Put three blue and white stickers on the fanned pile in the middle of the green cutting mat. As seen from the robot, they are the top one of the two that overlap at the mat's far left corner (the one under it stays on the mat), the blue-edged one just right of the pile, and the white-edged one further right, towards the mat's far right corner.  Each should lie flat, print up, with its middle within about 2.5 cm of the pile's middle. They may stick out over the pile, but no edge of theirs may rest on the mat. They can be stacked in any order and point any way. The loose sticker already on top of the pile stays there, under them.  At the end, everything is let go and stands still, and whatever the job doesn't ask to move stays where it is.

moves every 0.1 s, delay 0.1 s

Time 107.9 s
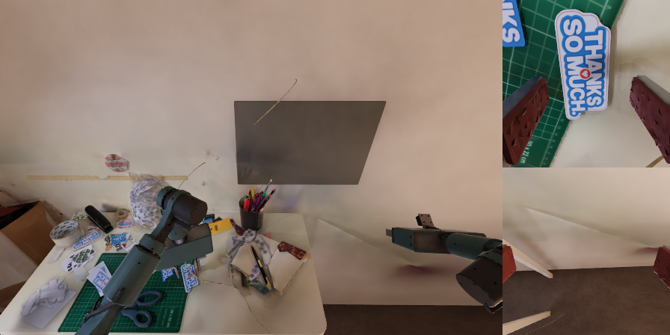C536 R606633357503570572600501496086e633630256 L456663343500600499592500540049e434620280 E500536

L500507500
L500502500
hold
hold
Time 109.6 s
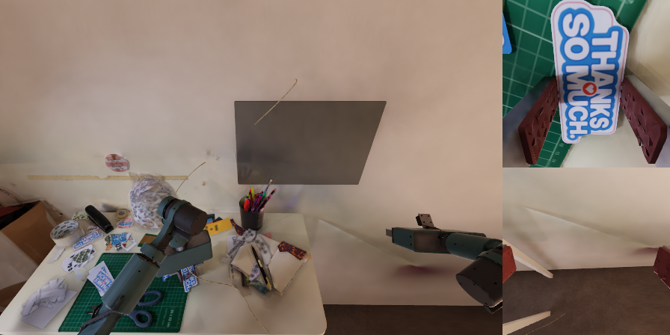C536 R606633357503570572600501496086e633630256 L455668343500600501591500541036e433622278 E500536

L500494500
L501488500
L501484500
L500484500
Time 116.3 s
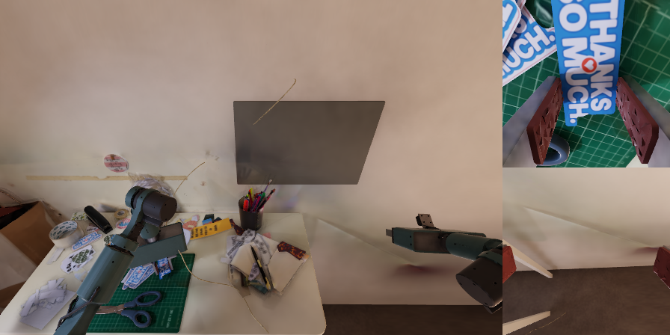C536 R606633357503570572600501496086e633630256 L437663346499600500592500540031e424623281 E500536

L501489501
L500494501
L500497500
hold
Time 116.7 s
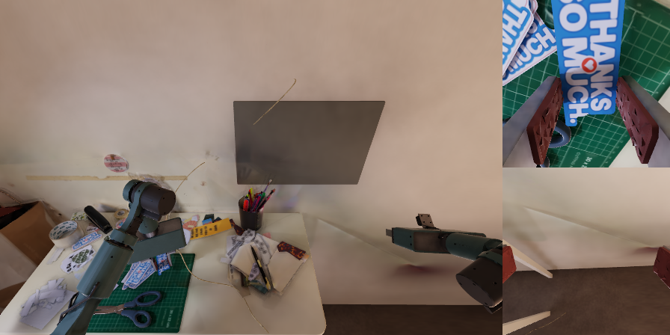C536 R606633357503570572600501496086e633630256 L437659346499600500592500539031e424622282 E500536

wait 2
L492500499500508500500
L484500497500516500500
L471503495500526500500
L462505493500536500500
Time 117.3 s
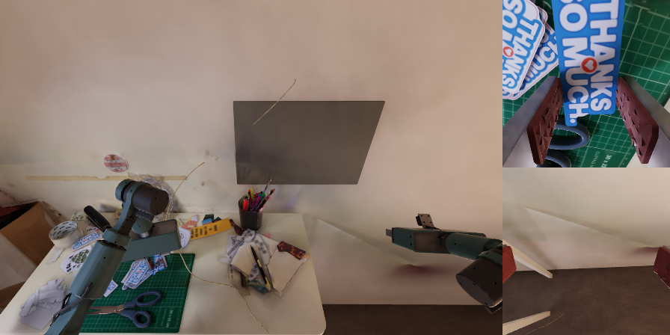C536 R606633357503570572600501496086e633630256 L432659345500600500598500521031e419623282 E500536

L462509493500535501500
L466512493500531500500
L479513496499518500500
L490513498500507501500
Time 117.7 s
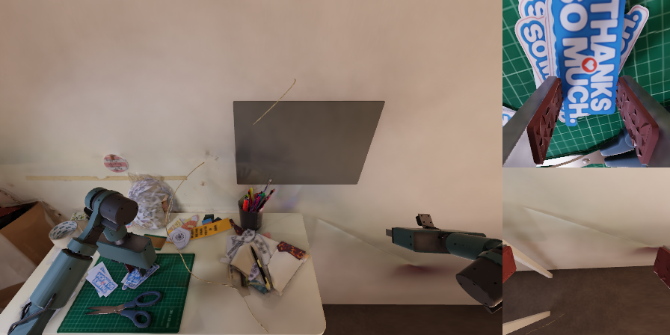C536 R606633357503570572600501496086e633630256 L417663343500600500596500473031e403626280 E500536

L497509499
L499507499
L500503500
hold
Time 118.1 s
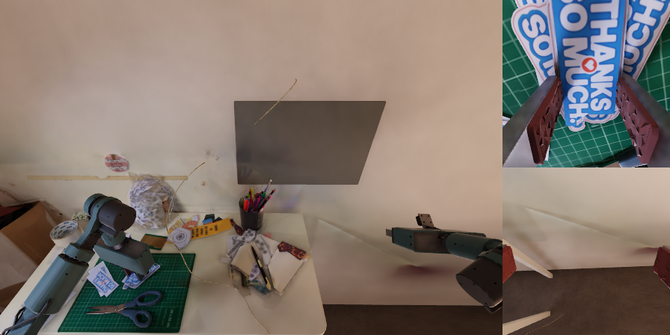C536 R606633357503570572600501496086e633630256 L416666342500600500595500469031e400627278 E500536

hold
hold
L500500500499500500516
L500500500499500500516
L500500500500500500507
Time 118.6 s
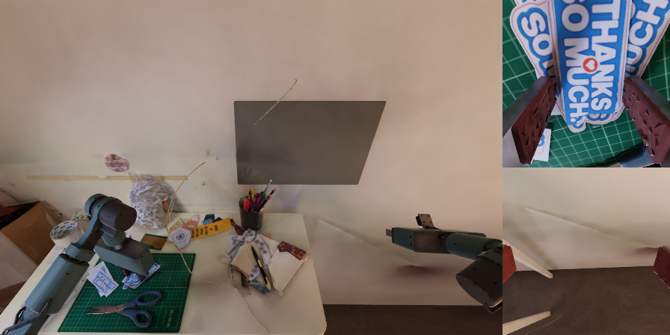C536 R606633357503570572600501496086e633630256 L416666342500600500595500469043e400627278 E500536

hold
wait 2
L500496500
L501493500
L497488501500495500500
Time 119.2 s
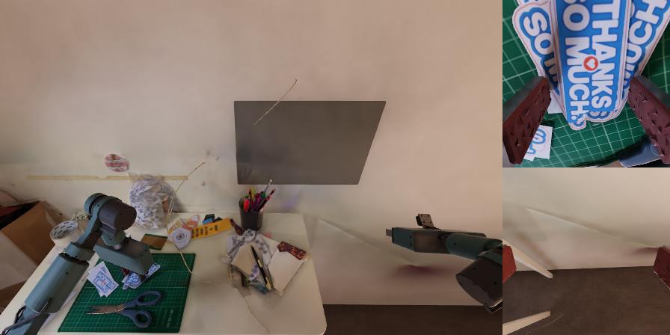C536 R606633357503570572600501496086e633630256 L416666342499600500595501469047e401627279 E500536

L493484501500489500500
L486485500500480500500
L480487500500471500500
L474493500501464500500
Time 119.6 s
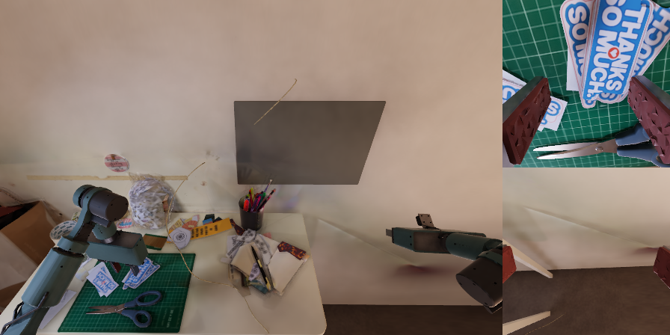C536 R606633357503570572600501496086e633630256 L411659342499600499600501492047e402626280 E500536

L471498500501460500500
L469500500500458500500
L470500500500458500500
L474501500500463500500
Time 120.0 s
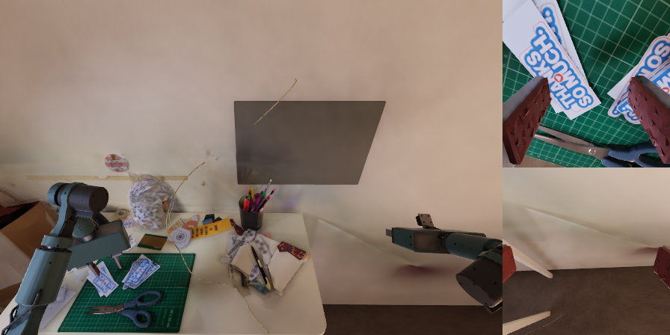C536 R606633357503570572600501496086e633630256 L398658342499600500585501552047e405626280 E500536

L477502500500468499500
L484506501500478499500
L491510501500487500500
L496514500500494500500
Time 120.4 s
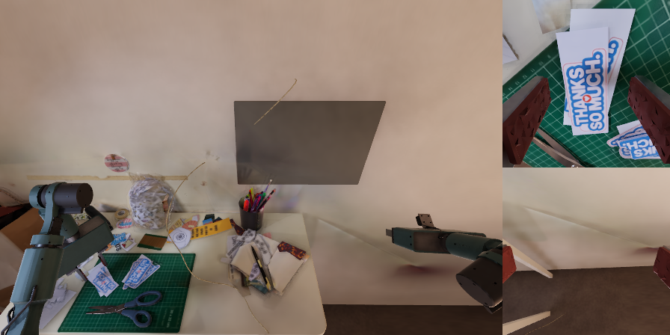C536 R606633357503570572600501496086e633630256 L389660342500600500557500582047e407625281 E500536

L499515500
L500512499
L500509499
L500504500
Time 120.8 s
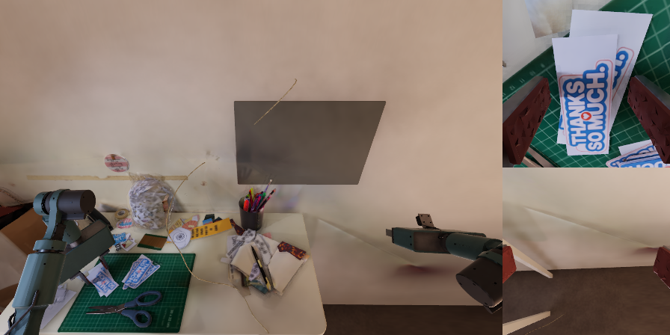C536 R606633357503570572600501496086e633630256 L389665342500600500554500584047e407626279 E500536

hold
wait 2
L500502499
L499504499
L500505500
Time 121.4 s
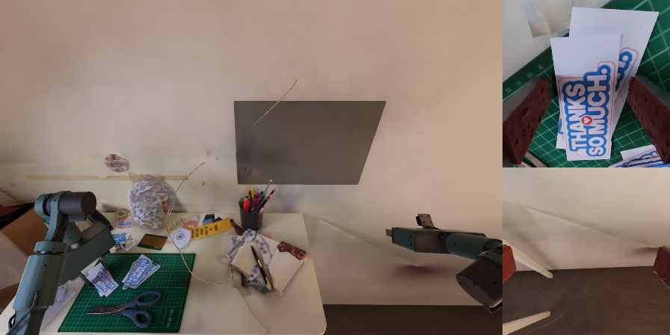C536 R606633357503570572600501496086e633630256 L389666342500600500554500584047e407627278 E500536

L500505500
L500503500
L500502500
L500501500500500500485
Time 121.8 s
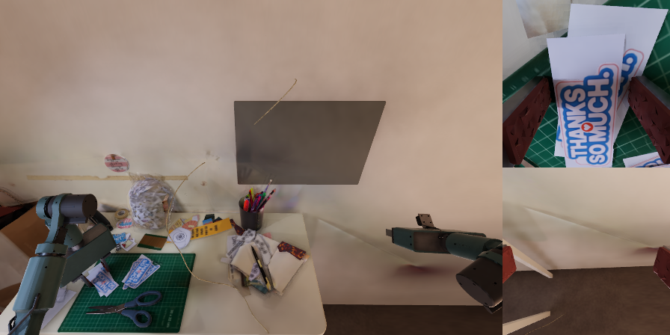C536 R606633357503570572600501496086e633630256 L389668342500600500554500584047e407627278 E500536

L500500500500500500485
L500500500500500500492
L500501500500500500494
L500501500500500500494
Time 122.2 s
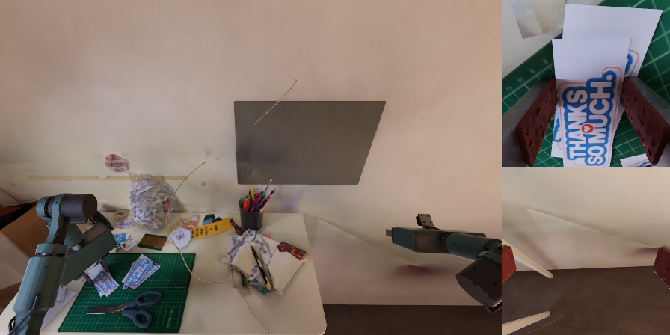C536 R606633357503570572600501496086e633630256 L389668342500600501554499584038e407627278 E500536

L500500500500500500494
L500497500500500500504
L500494500
L501488500
L500484501
L500484501
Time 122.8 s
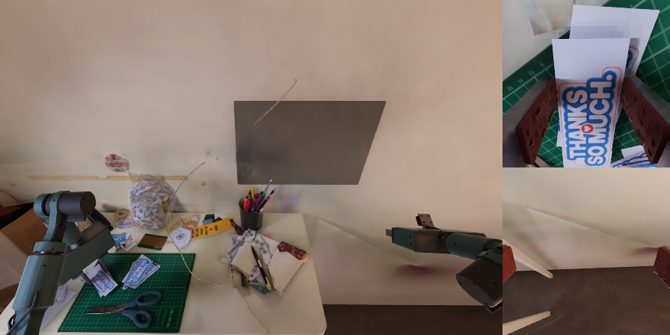C536 R606633357503570572600501496086e633630256 L389665341500600500554500584038e407626279 E500536

L500484501
L500489501
L500494501
L500497500
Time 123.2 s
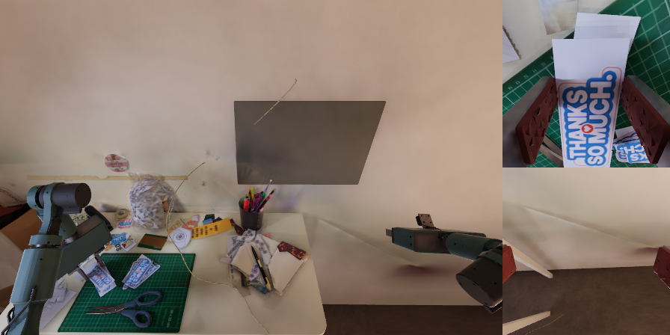C536 R606633357503570572600501496086e633630256 L389660341500600500553500585038e407625281 E500536

hold
hold
hold
L505500502500506500500
L510500504500512500500
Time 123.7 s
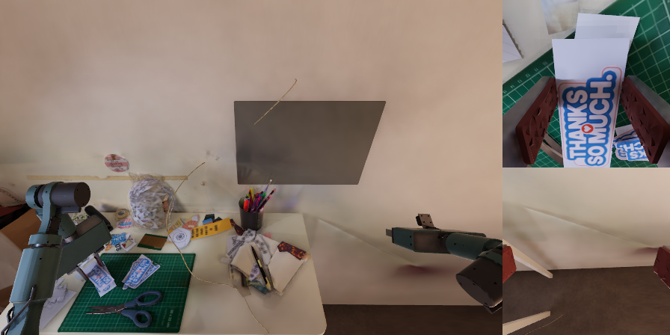C536 R606633357503570572600501496086e633630256 L389659342500600500555500584038e407624281 E500536

L519500506500523500500
L527500508500532500500
L533500509500539500500
L537500511500545500500
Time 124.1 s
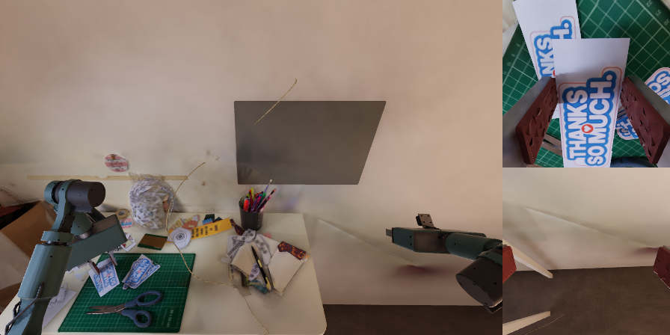C536 R606633357503570572600501496086e633630256 L399659345500600500584500555038e407624282 E500536

L536502511500544500500
L535504511500542500500
L529507508500534500500
L523509506501526500500
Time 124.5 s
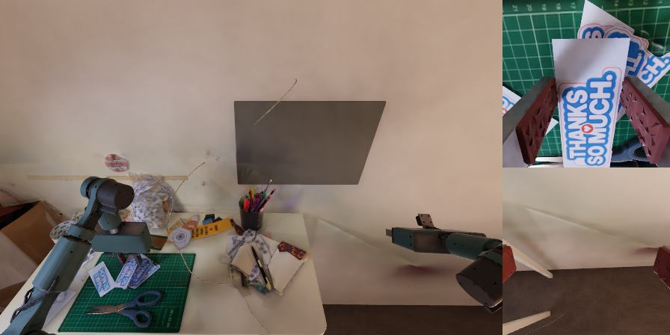C536 R606633357503570572600501496086e633630256 L414660349500600499600500492038e405622285 E500536

L512511504500515500500
L504511502500505500500
L501508501
L500506500
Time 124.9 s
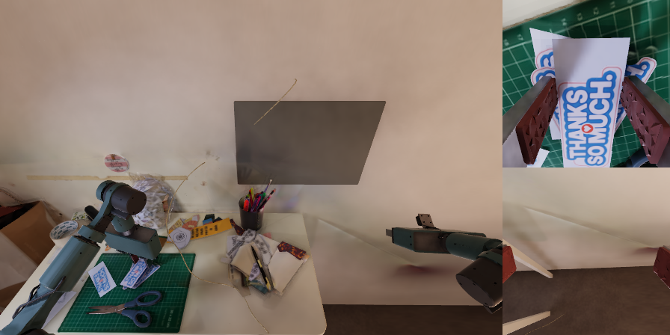C536 R606633357503570572600501496086e633630256 L419664351500600500596500473038e404622285 E500536

L500503500
hold
hold
hold
L500500500500500500514
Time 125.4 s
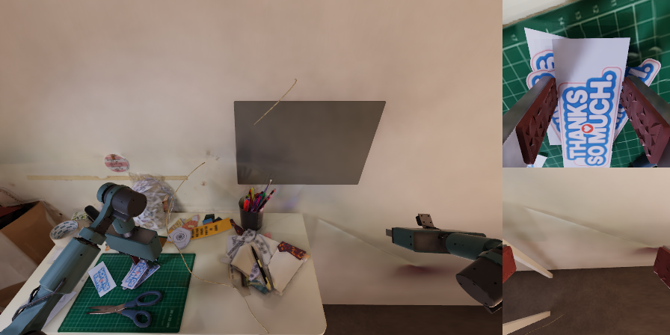C536 R606633357503570572600501496086e633630256 L419665351500600500596500473038e404622285 E500536

L500500500500500500511
hold
hold
hold
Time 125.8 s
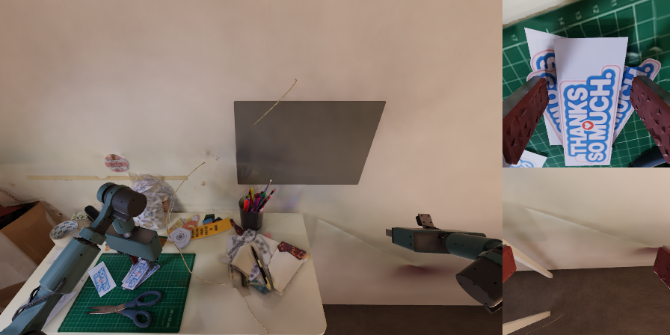C536 R606633357503570572600501496086e633630256 L419665351500600500596500473049e404622285 E500536

hold
L500493500
L501487500
L501476501
L500466500
L500463501
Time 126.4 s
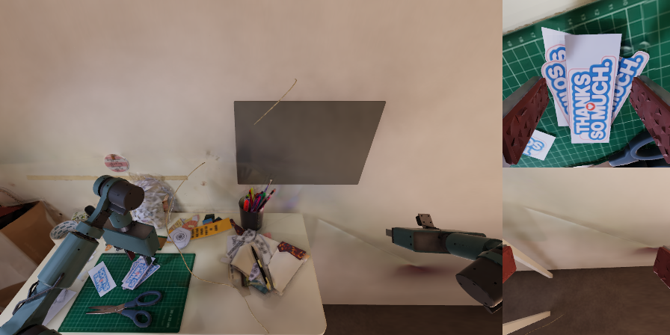C536 R606633357503570572600501496086e633630256 L419658351499600500596500472049e404620287 E500536

L500463501
L501472501
L501482501
L500491501
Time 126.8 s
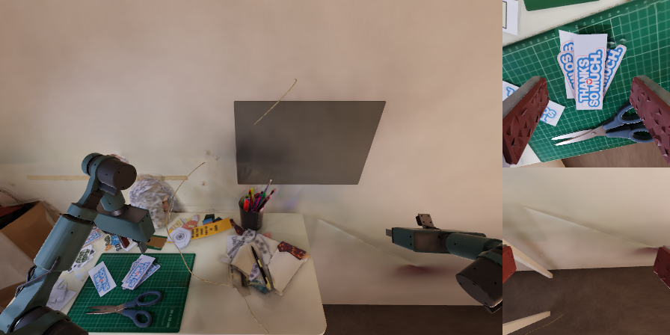C536 R606633357503570572600501496086e633630256 L419645351499600500596501472049e405615292 E500536

L500498500
hold
hold
hold
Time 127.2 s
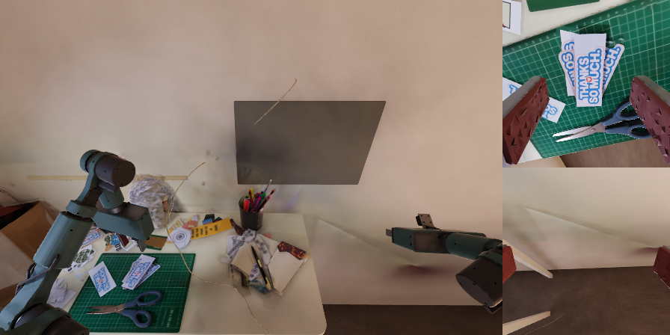C536 R606633357503570572600501496086e633630256 L419643351500600500596501472049e406614293 E500536

hold
hold
hold
hold
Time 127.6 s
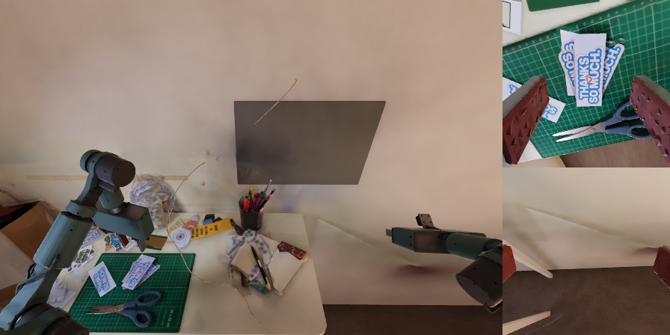C536 R606633357503570572600501496086e633630256 L419643351500600500596501472049e406614293 E500536

hold
hold
hold
hold
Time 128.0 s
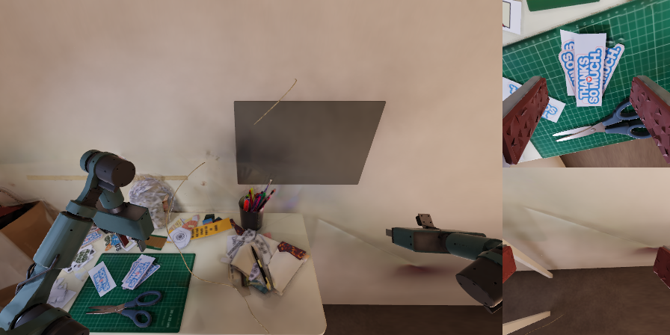C536 R606633357503570572600501496086e633630256 L419643351500600500596501472049e406614293 E500536

hold
hold
hold
hold
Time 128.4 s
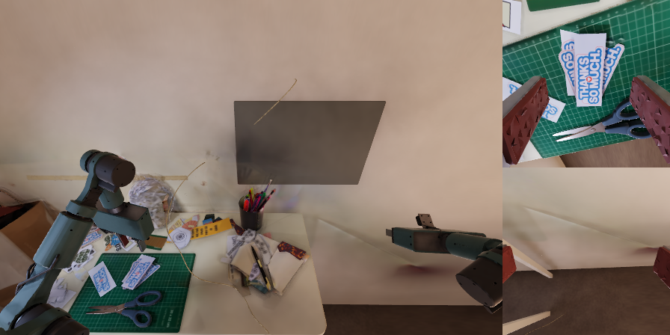C536 R606633357503570572600501496086e633630256 L419643351500600500596501472049e406614293 E500536

done
